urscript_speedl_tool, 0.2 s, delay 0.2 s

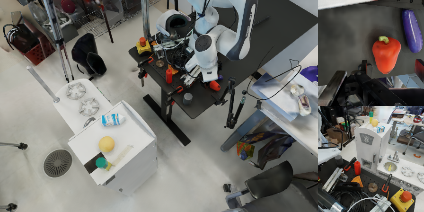R 287 919 613, 33 94 11, 64 -31 70, 74. Camera 1535, 0 89 45, 100 0 0

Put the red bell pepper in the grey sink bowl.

speedl(in_tool([-0.002, 0.001, 0.061, 0.00, 0.00, 0.00]), a=5)
rq_move(40)
